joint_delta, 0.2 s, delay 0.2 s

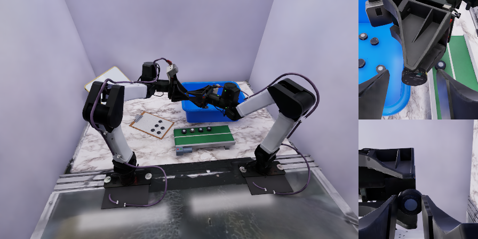R joints 32 87 33 58 -24 95, 298 -1 230, 56 83 5, -3 8 -100, 28. L joints -23 86 58 15 69 13, 295 24 243, -2 -100 -10, -100 2 1, 55. Camera -386 112 710, 73 -6 -68, -8 -100 0

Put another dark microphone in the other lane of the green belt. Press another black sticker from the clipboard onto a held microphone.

R478486492492473487486 L562470503384536561501
